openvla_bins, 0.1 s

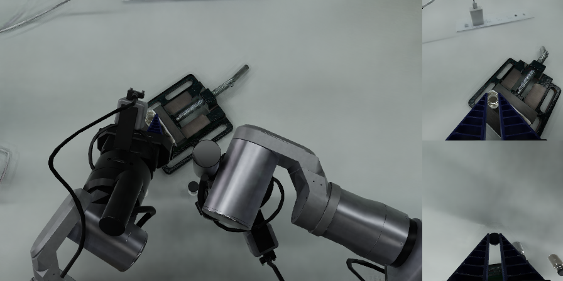R 31 104 983, 0 27 96, -90 43 -12, 18. L -108 -42 1000, 18 -62 76, 98 21 -5, 19. Camera 1012, 0 -26 -96

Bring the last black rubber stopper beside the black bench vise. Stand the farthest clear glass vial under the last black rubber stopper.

128 127 121 128 128 128 0 127 123 117 129 128 128 0
